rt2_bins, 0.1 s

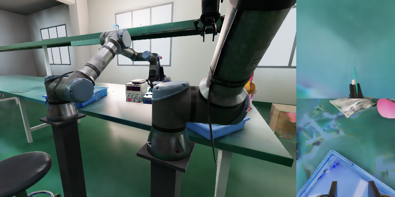R 370 -362 417, 47 1 -88, 0 -100 -1, 40. L 732 129 69, -26 -5 -96, 20 -98 0, 2. Camera -422 -451 302, 85 46 -25, 47 -88 0

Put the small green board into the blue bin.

0 128 128 128 128 128 128 139 129 128 129 128 128 128 255
